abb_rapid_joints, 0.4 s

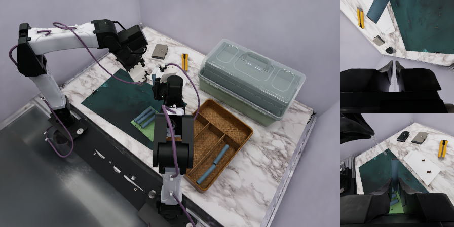R joints 36 104 53 35 -29 5, 343 48 139, 40 88 -25, 86 -45 -23, 17. L joints -34 96 90 -65 -15 75, 344 172 213, 41 5 -91, -88 29 -38, 6. Camera -58 -349 831, 41 32 -85, 62 -79 0
T_ROB_R: MoveAbsJ [35.9,104.1,53.0,34.6,-28.7,4.9], vmax, fine, tool0;
T_ROB_R: g_MoveTo 16.8;
T_ROB_L: MoveAbsJ [-34.3,95.7,90.0,-65.4,-15.1,75.0], vmax, fine, tool0;
T_ROB_L: g_MoveTo 6.2;

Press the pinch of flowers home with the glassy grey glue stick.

T_ROB_R: MoveAbsJ [42.0,97.3,53.2,10.3,-7.5,14.9], vmax, fine, tool0;
T_ROB_R: g_MoveTo 9.1;
T_ROB_L: MoveAbsJ [-27.0,85.5,75.5,-52.7,-4.2,61.3], vmax, fine, tool0;
T_ROB_L: g_MoveTo 0.0;
